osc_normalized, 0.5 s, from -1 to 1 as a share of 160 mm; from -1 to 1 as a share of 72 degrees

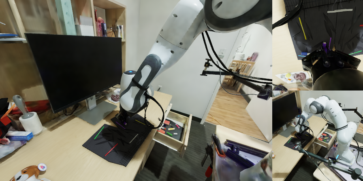R 628 -19 28, 13 -2 -99, 11 99 0, 13. Camera 277 390 526, 49 -75 -45, -82 -57 6

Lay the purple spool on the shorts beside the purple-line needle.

[-0.005, -0.001, 0.017, -0.001, -0.002, 0.007, 0.36]
